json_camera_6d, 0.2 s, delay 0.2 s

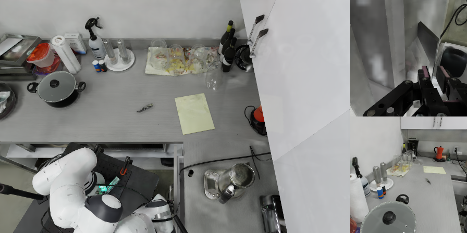R -35 502 1315, 43 10 90, -89 20 40, 18. Camera 1328, 0 -45 -89
{"arm": {"position": [-0.035, 0.502, 1.315], "rotation": [0.141, 0.975, -0.174, -0.894, 0.201, 0.400], "gripper": 0.018}}

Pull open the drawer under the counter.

{"arm": {"position": [-0.021, 0.474, 1.262], "rotation": [0.182, 0.958, -0.222, -0.783, 0.278, 0.556], "gripper": 0.024}}
